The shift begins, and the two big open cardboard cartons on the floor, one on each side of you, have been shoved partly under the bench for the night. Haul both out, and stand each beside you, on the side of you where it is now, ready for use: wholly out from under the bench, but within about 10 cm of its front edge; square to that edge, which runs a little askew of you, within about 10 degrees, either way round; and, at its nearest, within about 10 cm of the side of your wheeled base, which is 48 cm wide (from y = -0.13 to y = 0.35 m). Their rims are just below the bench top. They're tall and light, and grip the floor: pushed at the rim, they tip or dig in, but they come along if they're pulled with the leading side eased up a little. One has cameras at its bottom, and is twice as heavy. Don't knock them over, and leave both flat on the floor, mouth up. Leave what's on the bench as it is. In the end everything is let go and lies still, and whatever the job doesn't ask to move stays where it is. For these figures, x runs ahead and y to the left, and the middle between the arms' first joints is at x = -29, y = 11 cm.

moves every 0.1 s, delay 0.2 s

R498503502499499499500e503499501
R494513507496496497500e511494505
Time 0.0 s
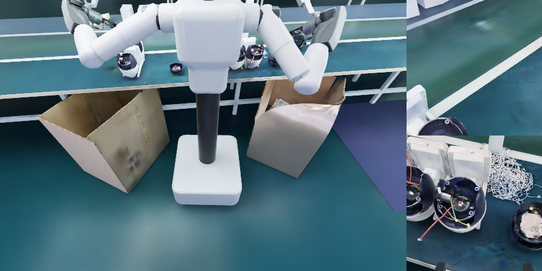C549 R615614526472559575593498536070e599606411 L380615562543560568584500446070e388595446

R487526512491491494500e522488510
R479539515487486491500e531482516
R474550514485482488500e537477522
R471560508482479486500e539473527
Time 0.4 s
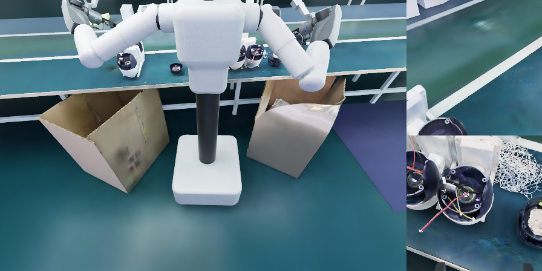C549 R610624530470569565589495546070e607602415 L380615562543560568584500446070e388595446

R471567499480477484500e540470534
R473569489480475482500e537468539
R477569479481473481500e533467543
R484565470481473482500e528468545
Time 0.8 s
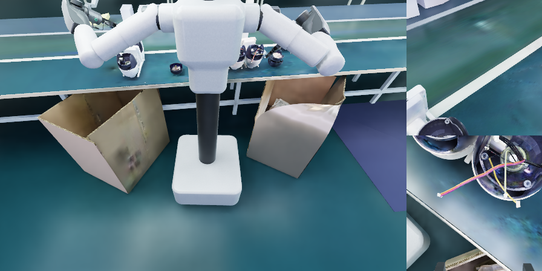C549 R601646532472587540572492569070e620593426 L380615562543560568584500446070e388595446

R492558464482474482500e522471545
R500548464485476484500e516475542
R504538467488479487500e511479536
R506527474491484490500e507485529
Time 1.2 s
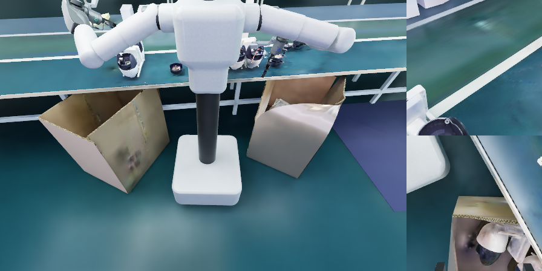C549 R596673519490599506537498593070e631580444 L380615562543560568584500446070e388595446

R504516483494490494500e503491518
R502506493497496497500e501496508
hold
R501500502
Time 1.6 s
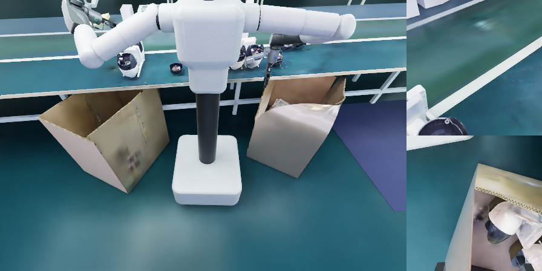C549 R598681511500600496522504597070e633576453 L380615562543560568584500446070e388595446

hold
hold
hold
hold
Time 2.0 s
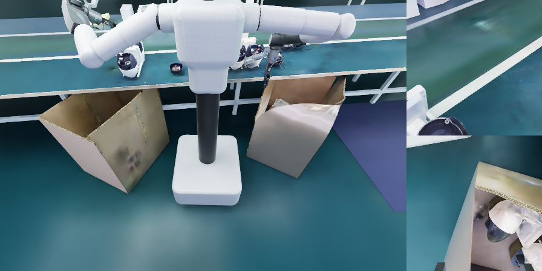C549 R598681511500600496522504598070e633576453 L380615562543560568584500446070e388595446

R502501500e499503496
R507504498500499500500e499505493
R513509497499497500500e498508491
R519515493498495499500e497513491
R521519491497493498500e496518491
R520523488495491498500e495522493
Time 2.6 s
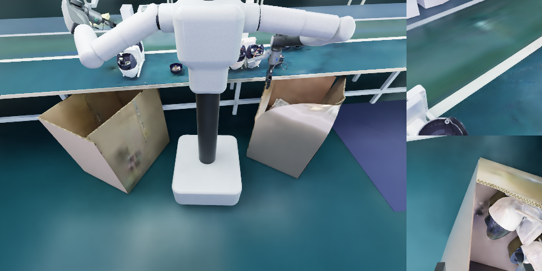C549 R603684510502600495517505598070e633579451 L380615562543560568584500446070e388595446

R518526487493489498500e494526496
R516528487492486498500e493529499
R512528488492484498500e492530503
R509527490491484497500e492529507
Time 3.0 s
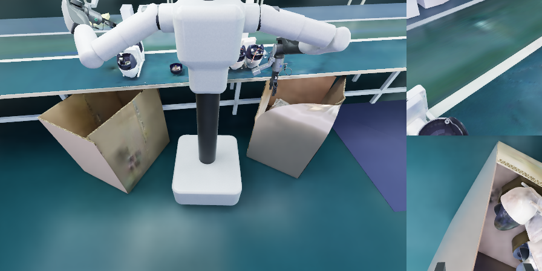C549 R611693504507599486502513599070e631587449 L380615562543560568584500446070e388595446

R508524493491483496500e492528511
R507520498492483496500e492525513
R505515500493485496500e493520513
R503510503494489497500e494515512
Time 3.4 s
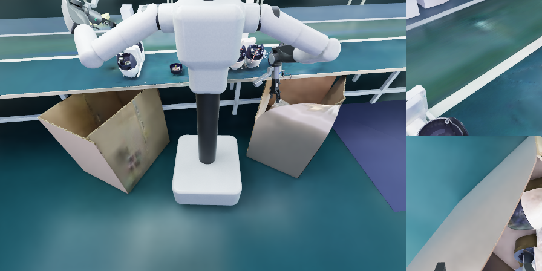C549 R617705499519595475476529593070e627598452 L380615562543560568584500446070e388595446

R501505503496493498500e496509508
R501502503499497499500e498504503
hold
hold
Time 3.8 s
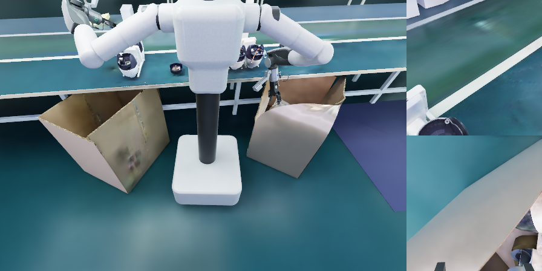C549 R618707499525593472468535588070e626602455 L380615562543560568584500446070e388595446

hold
hold
L498501494499499500495
L497502488497498500495
L496502485496497500500
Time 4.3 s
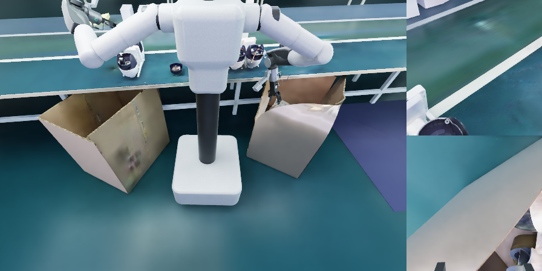C549 R618707499525593472467535588070e626602455 L380615562543560568585500447069e388594445

Re506489509 L497502486497497501500e501487484
Re507487512 L497502486497497501500e500484483
R503498503 L496506484495497501500
R500499502 L496504485496497501500
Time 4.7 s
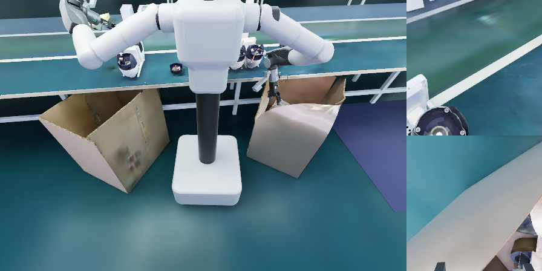C549 R618708499526592472467536587070e627601457 L379615556540563567587498450066e389593441

L496503485497497501500
Re505489509 L496502485497497500500e502485486
Re505489510 L496502485496498500500e501481486
R502499501 L495505484495498501500
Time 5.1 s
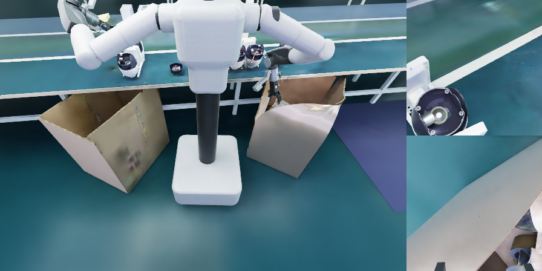C549 R618708499525593472467535588070e627600458 L377616551537566566589496454066e390590436

L497504485496497501500
L497503485496497501500
Re503492507 L497502485497497500500e504487488
Re504491508 L496502486497497500500e504486488
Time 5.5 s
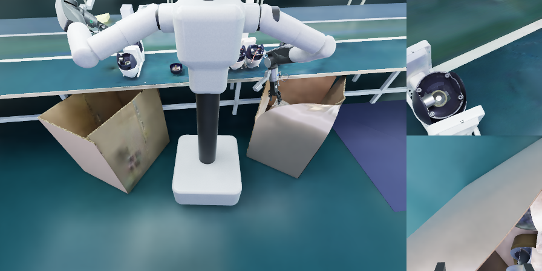C549 R618708499526593472467535588070e628598460 L376617545533570563591494458066e391586432

R503499502 L495505484496497501500
R501500501 L496504485496498501500
L496503485496498501500
L496503485497497501500
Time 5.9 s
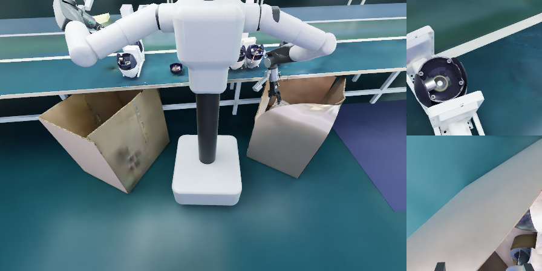C549 R618708499526593472467535588070e629596462 L374618539531573561592493462066e392583428

L497503485497497500500
Re503492506 L497503485497497500500
Re503492507 L497503486497497501500
R502498502 L496503485496498501500
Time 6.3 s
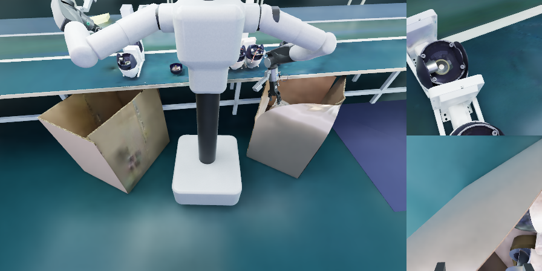C549 R618708499525593472467535588070e629596462 L372619533528576559594492466066e394582425

L496503485496498500500
L496503486497497500500
R499501498 L496503486497497500500
L497503485497497501500
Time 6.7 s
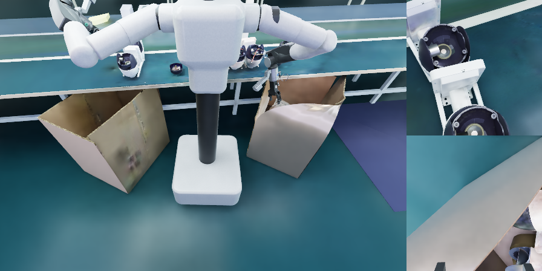C549 R618708499526593472467535588070e630595463 L371621528525579556595491470066e396581422

L497504485496497501500
Re502493505 L497504485496498500500
Re502493506 L497503486497498500500
R502499502 L496503486497497501500
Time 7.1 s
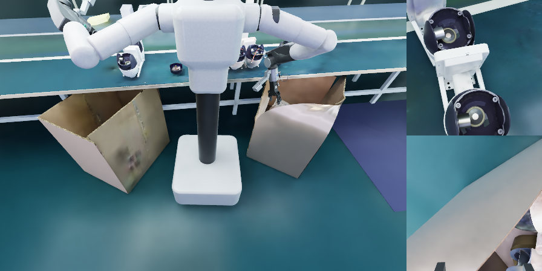C549 R618708499525593472467535588070e630594464 L370622522523581553596490474066e399579419

L496504485497497501500
L496504485497498500500
L496504485497497500500
L496503486497497501500
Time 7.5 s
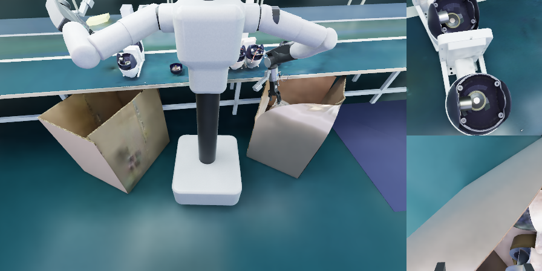C549 R618708500526593472467535588070e630593465 L368623517521583551597490477066e400578416

L497503486497497501500
L497504486497498500500
L496504485496498500500
Re502494504 L496504485496497501500
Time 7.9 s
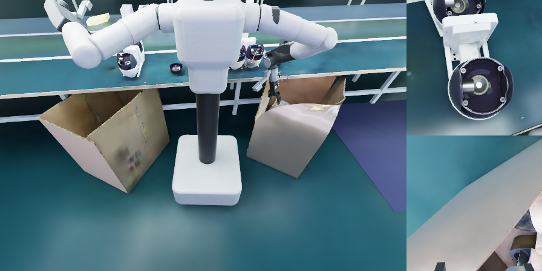C549 R618708499526593472467535588070e630593466 L367625511518586548598489481066e403577414

Re502494505 L496504486497497501500
R502498502 L496504486497497500500
R500499501 L496505485497497500500
R500501498 L496505485497498501500
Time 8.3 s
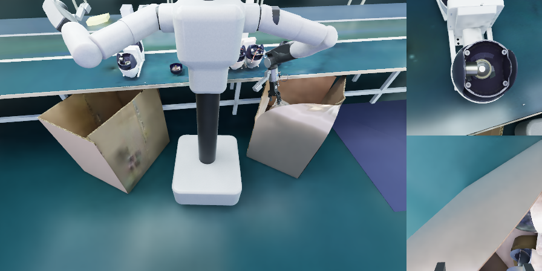C549 R618707500525593473467535588070e630592467 L365626505516588545598489486066e405575412

R500501498 L497505485497498501500
L498504486497498500500
L497505486497497500500
L497506485497497500500
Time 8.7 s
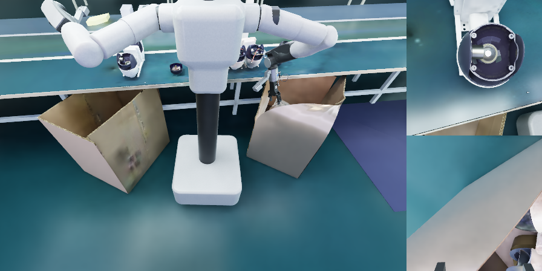C549 R618708499526593472467535588070e630592467 L364628500514590542599490489066e407574410

L497506485496497500500
L497506485496498500500
Re501495504 L497505486497498500500
Re501495505 L497506485497497500500e506502496
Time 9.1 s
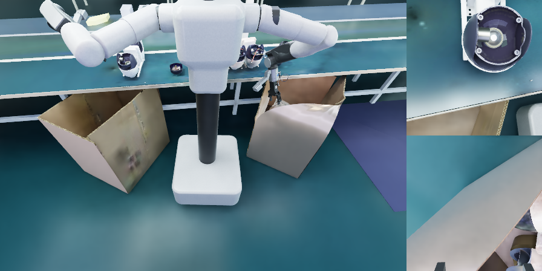C549 R618708499526593472467535588070e630591467 L363630495512592538599490493066e409572408

R501499502 L497506485497497500500e505503496
L497506487498498500500
L497506487497498500500
L497506486497497500500
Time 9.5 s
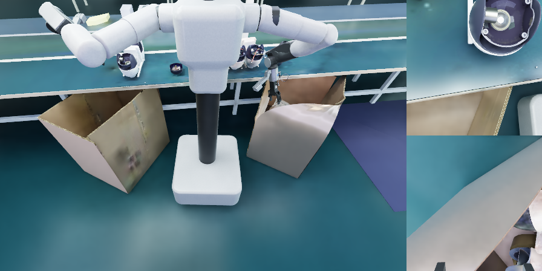C549 R618708500525593472467535588070e631591468 L361632489510593535599490497066e411572407

L497506486497497500500
L497506485497497501500
L496507485497498501500
L497507485497498500500
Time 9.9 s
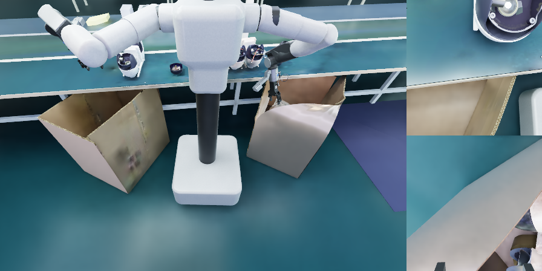C549 R618708499526593472467535588070e631591468 L360634485509594532600490500066e412571406

L497506486497497500500
L497506486497497500500
Re501495504 L496507486497498500500
Re501495504 L496508485497498501500
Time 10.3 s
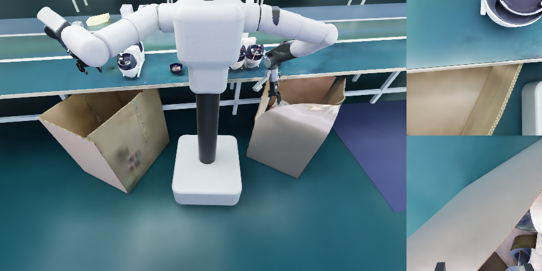C549 R618708499526593472467535588070e631590468 L359636479508595529600491504066e414571405

R501498502 L496508485497497501500
L498507486497497500500
R500502499499501501500 L498507487497498500500
R500503500 L497508486497498500500
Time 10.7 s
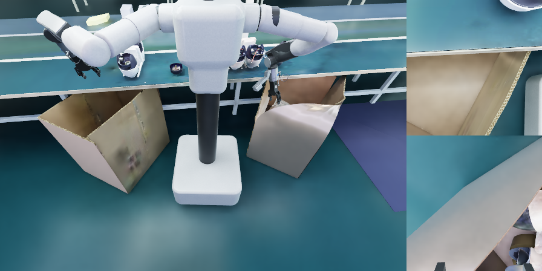C549 R618707500525593473467535588070e631590469 L358639474506596526599492507066e415570404

R500503502 L497508486497498500500
R499503502499501502500 L497508486498497500500
R499503502 L497507487498497500500e504505498
R500503503499501501500 L497508486497498500500
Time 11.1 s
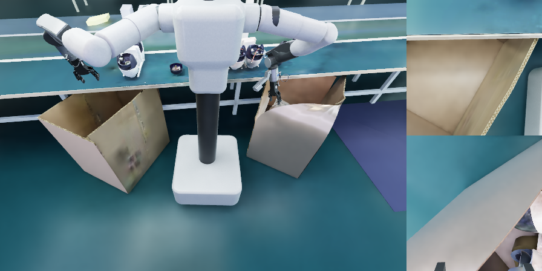C549 R618708499524593471468536588070e630590469 L357642469505597522599492510066e416570403

R498503504499501501500 L498508489498498500500
R499503504500502501500 L498509488498498500500
R499503503500502502500e499498508 L497509487498498501500
R499503503e499498508 L497509488498498501500
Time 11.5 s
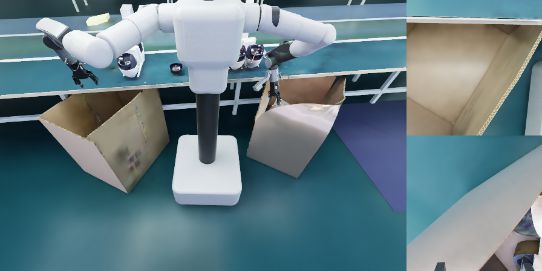C549 R618710500522592469469537588070e630591471 L355646463504598518599493514066e417571403

R501502504499501501500 L498509488498497500500
R500503504 L498509488498497500500
R500503502499501501500 L497509488498498500500
R499503502 L497510488498498500500
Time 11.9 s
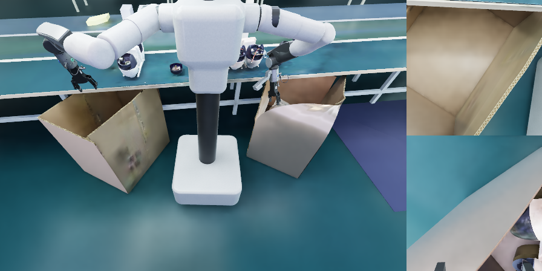C549 R619711501520593468470537588070e630592472 L354649458503599515598495517066e418572402

R499503503499501501500 L497509489498498500500
R499503503499502502500 L498510489498498500500
R500503504 L498510489498498500500e503508499
R500503504499501501500 L498511489498498500500e503509499
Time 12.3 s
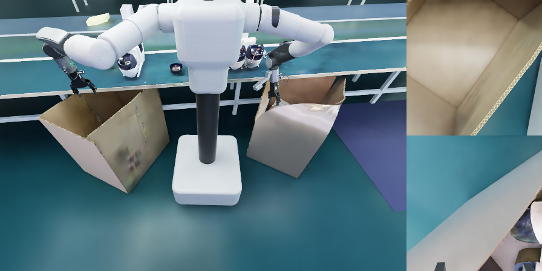C549 R618712501518592466471538588070e629593473 L353652454502599513598495519066e419572402

R499503504e498499509 L499511490498498500500
R499502504499501501500e499498509 L498510489
R501501504 L498510490498498500500
R500501504500501501500 L498511490498497500500
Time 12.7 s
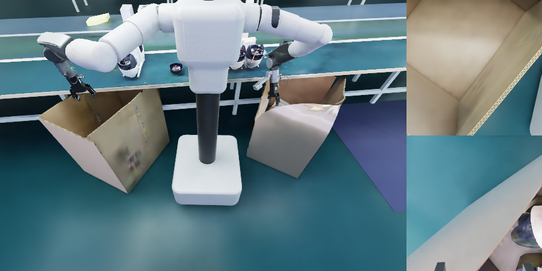C549 R618713502516592464472539588070e628594475 L352657450502600509598496521066e419575402

R500502501 L499512491
R500502502 L498512490499498500500
R499502502499501501500 L498512489498498501500
R499502502 L499512490498498501500
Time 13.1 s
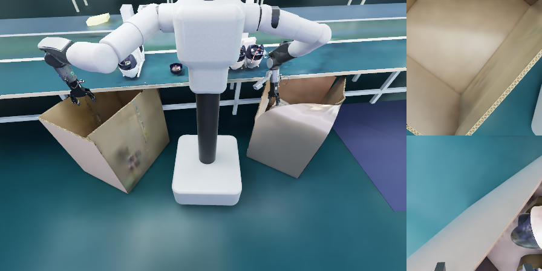C549 R619714503515592464473539588070e628594476 L351660446501600507597497524066e419576402

R500501502 L499512491498498500500
R500501503500501501500 L499511490
R500501502e499496508 L499508494
R500501503e499496508 L499508495499499500500
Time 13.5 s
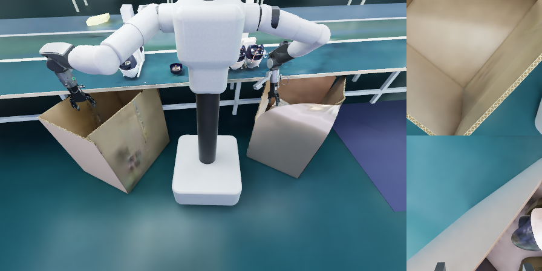C549 R618715503514592463473540588070e628594477 L351665441500600504596498526066e420578402

R501500503 L499509494
R500501504500501500500 L499510495499499500500
R500501502 L499509495
R500501502 L499508496
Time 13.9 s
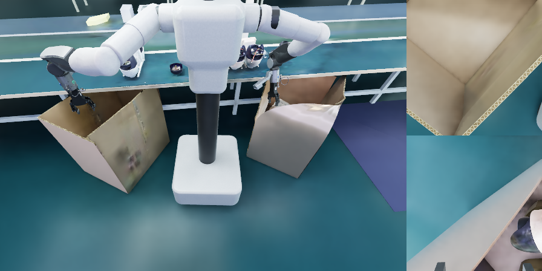C549 R618715503513592463473540588070e628594478 L350668439500600503596499527066e420579402

L499507496499499500500e501509501
R500500501499500501500 L499507497e501509501
R500500501 L500506499
R501500502 L500505497
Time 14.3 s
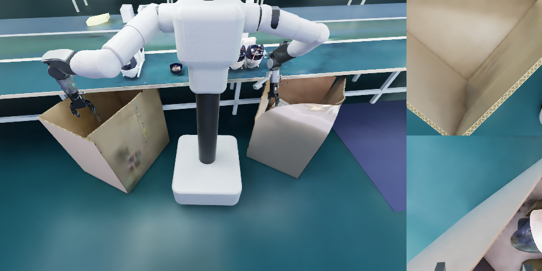C549 R618716503512592462474540588070e627594479 L350671438500600502596499528066e420581402

R500501501e500496507 L500505497
Re499496507 L500505497499499500500
R501500503 L500505497
R500500502500501501500 L500504498
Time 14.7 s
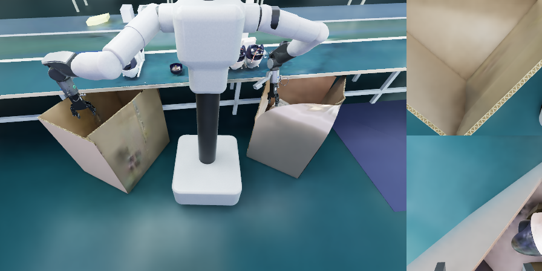C549 R618716503512591461473541587070e627594480 L350673436500600502596499529066e420582403

L499504499
R501501499 L499504499
L500503498
L500503498
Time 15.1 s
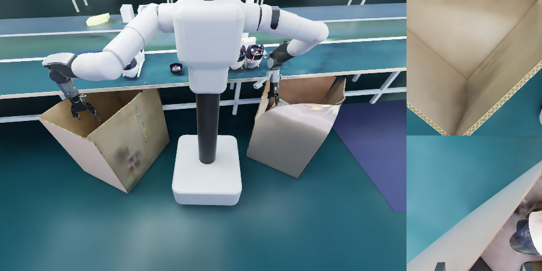C549 R618716504511592461474540588070e627594481 L350674436500600501596499529066e420583403

R499501501 L499504498
L500504498499499500500
L500504498
Re499497506 L499503499
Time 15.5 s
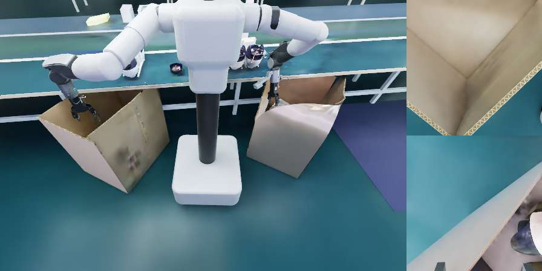C549 R618716504511592461474540588070e627594481 L349675435500600501596499530066e420583403

Re499497506 L499503499
R502500502 L499502500
L500502500
R500501498
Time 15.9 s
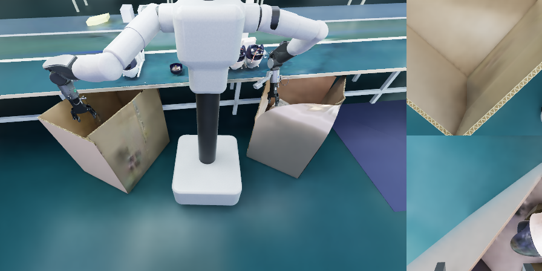C549 R618716505511592462474540588070e627593482 L349676434500600500595500530066e420584403

hold
hold
hold
hold
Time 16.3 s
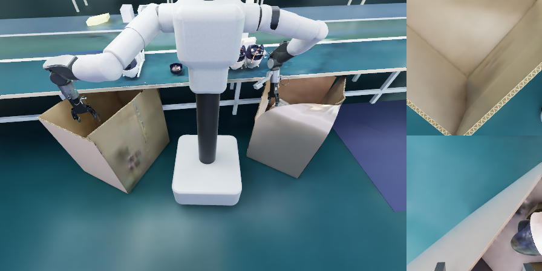C549 R619716504511591461474540588070e627593483 L349677434500600500595500530066e420584403

hold
hold
R500502499 L499506500499500499500
R500505498 L498512500499500498500
R501506497 L498514502499501498500
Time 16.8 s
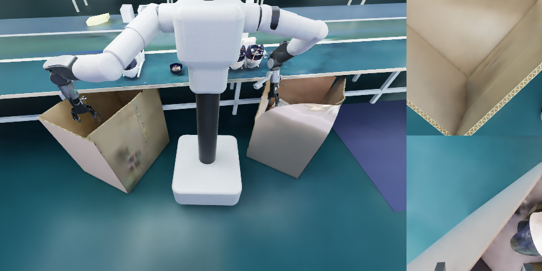C549 R618716504511592461474540588070e627593483 L349677434501600500595499530066e419584403

R502507495 L498514501498501497500
R501507495 L498515501498501497500
R501507494 L498515501499501497500
R501507494 L499515501499501497500
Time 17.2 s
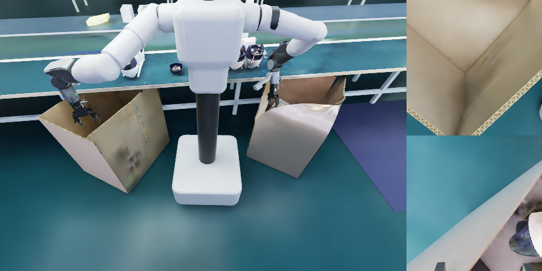C549 R619719504511592462474540588070e626594483 L348683434504600497596497529066e415587406

R501506495 L499512501
R500506495 L500512502499501498500
R501506495 L500513500
R501507494 L500514501499501498500
